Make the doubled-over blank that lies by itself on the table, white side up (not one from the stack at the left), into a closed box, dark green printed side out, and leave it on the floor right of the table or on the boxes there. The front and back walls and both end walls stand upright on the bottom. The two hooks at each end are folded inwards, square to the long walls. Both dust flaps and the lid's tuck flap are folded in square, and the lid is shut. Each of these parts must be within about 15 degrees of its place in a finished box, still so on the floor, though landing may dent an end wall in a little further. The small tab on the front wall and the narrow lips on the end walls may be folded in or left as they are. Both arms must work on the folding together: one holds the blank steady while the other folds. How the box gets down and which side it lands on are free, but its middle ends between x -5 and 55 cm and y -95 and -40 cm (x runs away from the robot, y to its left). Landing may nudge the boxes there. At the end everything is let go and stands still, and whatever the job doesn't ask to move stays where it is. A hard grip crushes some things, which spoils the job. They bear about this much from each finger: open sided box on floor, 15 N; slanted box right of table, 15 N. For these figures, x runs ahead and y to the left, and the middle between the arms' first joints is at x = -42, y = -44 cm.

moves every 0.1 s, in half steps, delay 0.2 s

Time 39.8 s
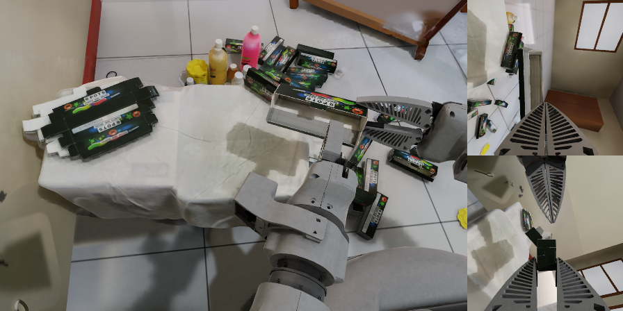C564 R555598324409517537500409542036e686576224 L539590312539521590494403525000e535585156

R500510496470506513490 L519558472
R500504496483502508490 L522550501498502500500
L523538525
L515514524
L507500511
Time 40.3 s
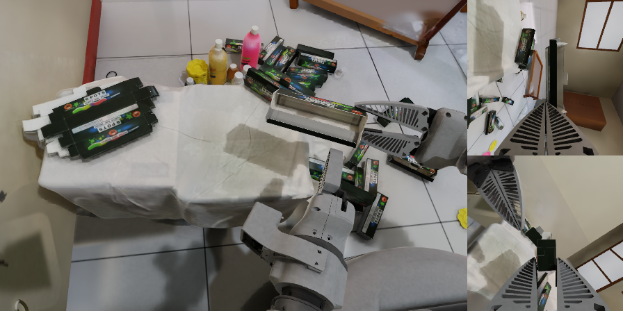C564 R555601323408517536510422561036e684577222 L543602307539522589494404527000e537583150

L504498502
hold
hold
hold
hold
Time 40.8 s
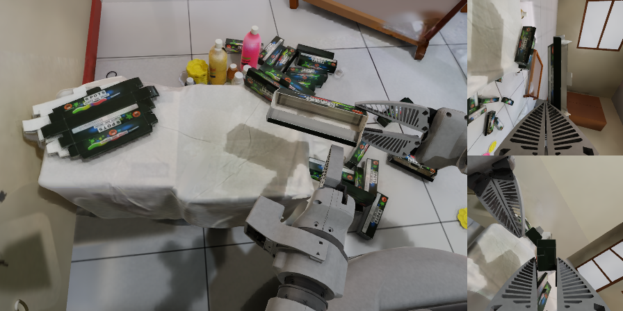C564 R555601324408517536510422562036e684577222 L544603309539522589494404526000e537584152

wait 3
L500486504
L499472510502500498500
L500462514
L500460516
L504462521
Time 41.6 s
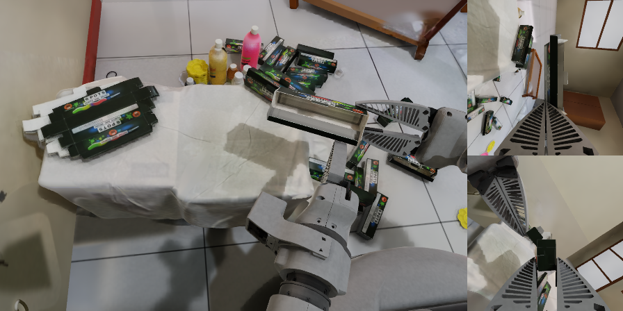C564 R555601324408516536510422562036e684577222 L545600310540521589494404526000e537585153

L505466525
L507472527
L507478529
L507488527
L507498523
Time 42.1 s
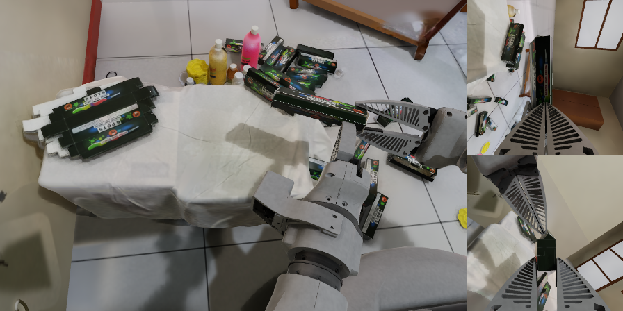C564 R555601324408516536510422562036e684577222 L546593316540521589494404525000e536586158

L506506517
L505506511
L503504506e494498499
L502502504e492498497
L498504502
